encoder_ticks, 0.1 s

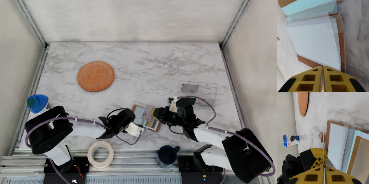R joints 29 69 13 24 -31 64, 225 -91 74, 41 78 -46, -10 -47 -88, 0. L joints -59 93 34 8 -19 72, 227 17 18, 57 -36 -74, -60 43 -68, 0. Camera -164 -6 944, 51 -2 -86, -1 -100 1
2375,2832,2193,2323,1699,2779,0,1377,3104,2437,2145,1829,2866,0

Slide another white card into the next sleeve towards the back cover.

2370,2853,2182,2266,1699,2765,0,1376,3129,2438,2141,1835,2867,0
